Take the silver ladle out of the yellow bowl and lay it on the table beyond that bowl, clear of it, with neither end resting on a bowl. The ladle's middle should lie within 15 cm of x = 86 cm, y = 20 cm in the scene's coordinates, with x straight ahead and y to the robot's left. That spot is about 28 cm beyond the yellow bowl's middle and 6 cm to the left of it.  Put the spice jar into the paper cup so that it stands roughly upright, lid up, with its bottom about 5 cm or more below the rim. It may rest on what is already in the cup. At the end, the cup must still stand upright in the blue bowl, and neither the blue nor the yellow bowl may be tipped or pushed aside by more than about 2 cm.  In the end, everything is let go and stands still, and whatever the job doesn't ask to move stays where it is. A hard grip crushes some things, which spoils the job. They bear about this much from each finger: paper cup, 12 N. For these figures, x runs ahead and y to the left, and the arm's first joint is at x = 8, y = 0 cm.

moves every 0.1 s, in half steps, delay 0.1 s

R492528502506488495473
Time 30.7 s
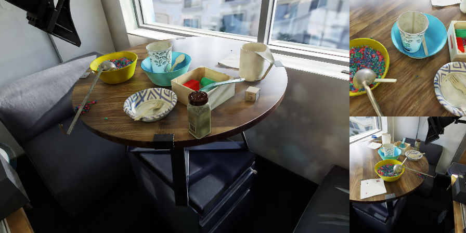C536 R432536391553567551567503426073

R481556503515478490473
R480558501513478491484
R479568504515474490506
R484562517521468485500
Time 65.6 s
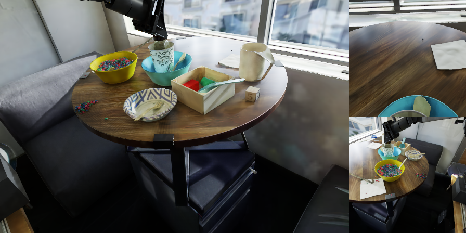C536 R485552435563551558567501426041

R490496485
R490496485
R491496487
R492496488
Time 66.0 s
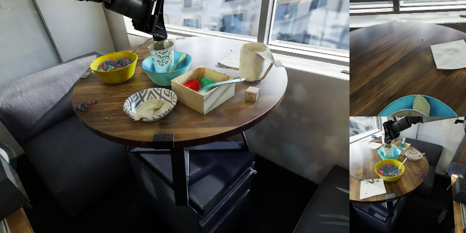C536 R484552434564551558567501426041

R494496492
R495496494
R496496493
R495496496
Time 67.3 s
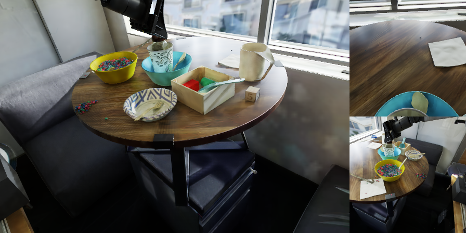C536 R483550433564551557566501425063

R501506502
R501506502
R501506502
R489494492
R477484482
R459466465
R443452450
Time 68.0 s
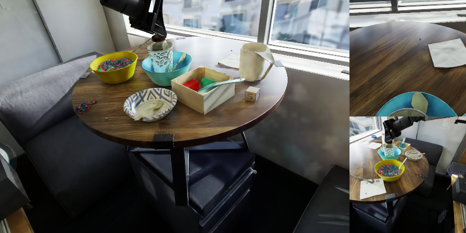C536 R482549432564551557566501425062

R437446442
R436448441
R454480458
R472512476495500507500
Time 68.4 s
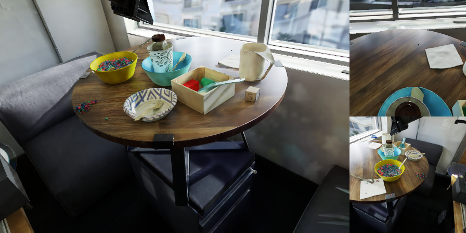C536 R473533424566547559566501425062

R487538491491500509500
R490554494490500512500
R492552493490500512500
R494550492492500511500
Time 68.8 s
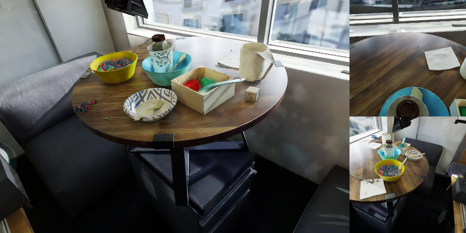C536 R472532423566547558566501425062

R495544496493500508500
R497532499495500507500
R501518502
R504510503
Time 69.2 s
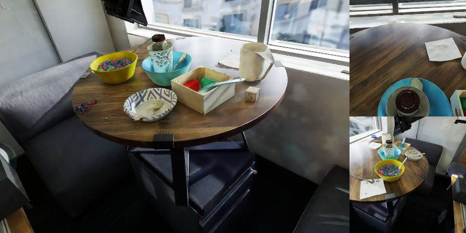C536 R471537422564551557566501425062

R502506504
R502500504
R502496504
R504494503
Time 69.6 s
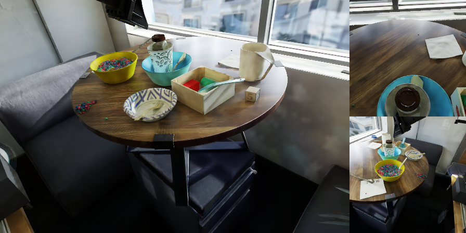C536 R471539422564553556566501425062

R502494504
R503492501
R501490502
R501490502
R501492502
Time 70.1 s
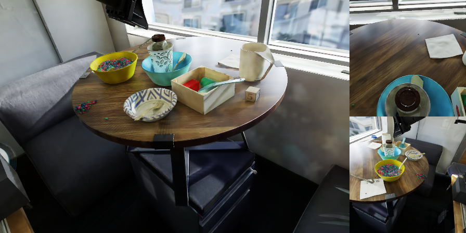C536 R471539422564553556566501425062

R501494502
hold
hold
hold
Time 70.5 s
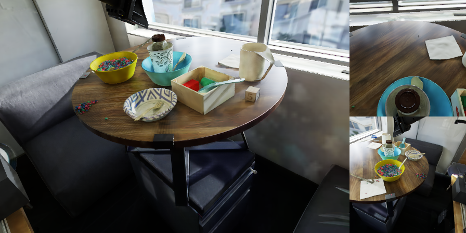C536 R471538422564552557566501425062

hold
hold
hold
hold
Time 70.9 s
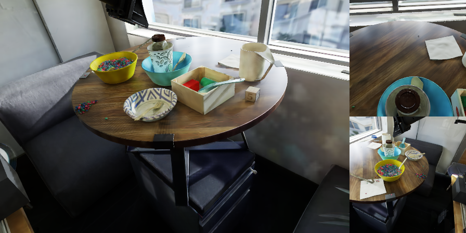C536 R471538422564552557566501425062

hold
hold
hold
hold
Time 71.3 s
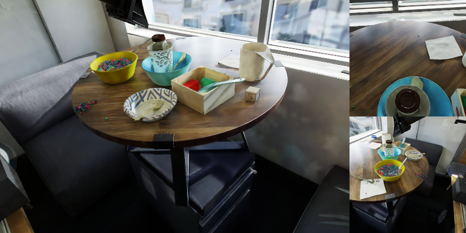C536 R471538422564552557566501425062

hold
hold
hold
